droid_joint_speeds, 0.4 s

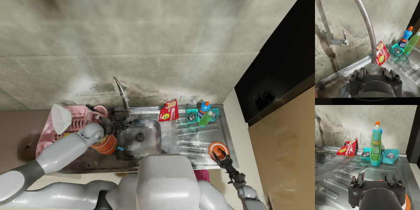R joints 21 -47 -105 110 58 31 -27, 249 -460 234, 89 27 -36, 30 -95 2, 55. L joints 72 34 -35 -129 -116 16 2, 436 145 425, 54 -54 -65, -62 -77 12, 48. Camera 31 -9 1378, 47 -3 -88, -4 -100 1

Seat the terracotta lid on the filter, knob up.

[0.52, -0.14, -0.33, -0.41, -0.05, 0.00, -0.13, 0.38, 0.00, 0.00, 0.00, 0.00, 0.00, 0.00, 0.00, 0.60]
